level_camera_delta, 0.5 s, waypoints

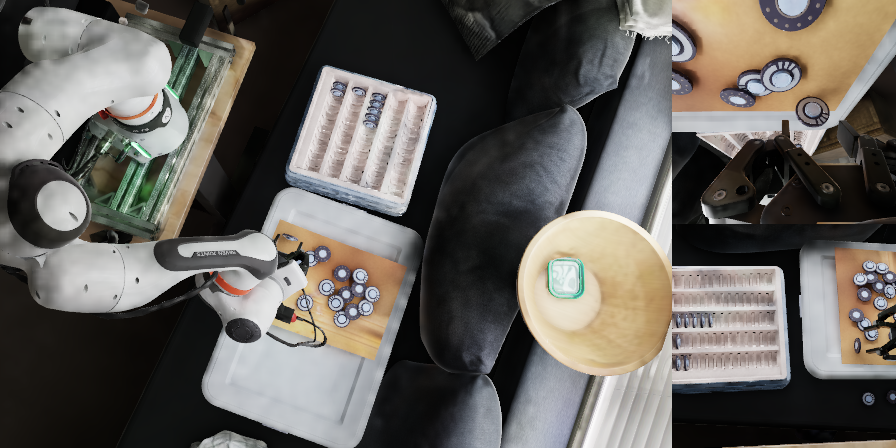R -115 1319 245, 17 74 64, -94 -7 33, 55. Camera 1200, 0 98 22, 100 0 0

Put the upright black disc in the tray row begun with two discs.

R496474512479555554501
